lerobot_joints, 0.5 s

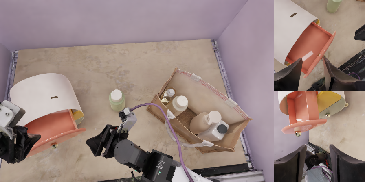R joints 64 83 62 -6 10 68, 194 107 231, 53 72 -45, 12 -59 -80, 47. L joints 7 62 95 -82 27 27, 207 269 344, 63 -38 -68, -50 -87 2, 40. Camera 139 2 852, 35 -6 -93, -2 -100 5
{"right_j1.pos": 63.9, "right_j2.pos": 83.1, "right_j3.pos": 62.0, "right_j4.pos": -5.8, "right_j5.pos": 9.6, "right_j6.pos": 68.2, "right_grip.pos": 53, "left_j1.pos": 7.3, "left_j2.pos": 62.1, "left_j3.pos": 95.2, "left_j4.pos": -82.2, "left_j5.pos": 27.1, "left_j6.pos": 26.9, "left_grip.pos": 45}

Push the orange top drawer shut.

{"right_j1.pos": 70.5, "right_j2.pos": 105.9, "right_j3.pos": 70.4, "right_j4.pos": 23.1, "right_j5.pos": 8.0, "right_j6.pos": 76.5, "right_grip.pos": 52, "left_j1.pos": 7.4, "left_j2.pos": 62.1, "left_j3.pos": 95.4, "left_j4.pos": -82.2, "left_j5.pos": 28.1, "left_j6.pos": 27.1, "left_grip.pos": 45}
